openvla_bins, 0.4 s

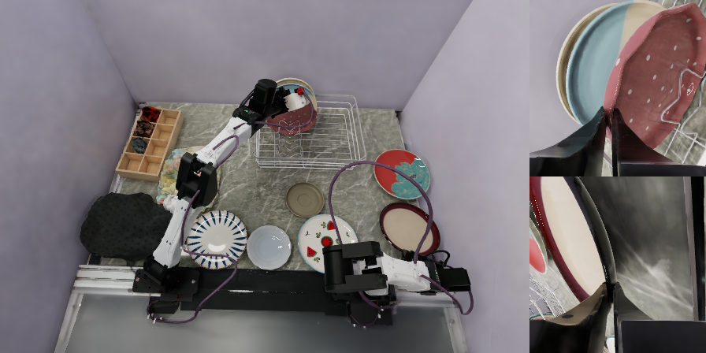R 463 251 936, 39 -9 92, -29 93 21, 8. L 65 -273 1040, 61 -42 67, 35 90 24, 9. Camera 985, 2 -47 -88

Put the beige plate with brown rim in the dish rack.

127 86 71 129 142 98 0 128 128 128 127 128 128 0
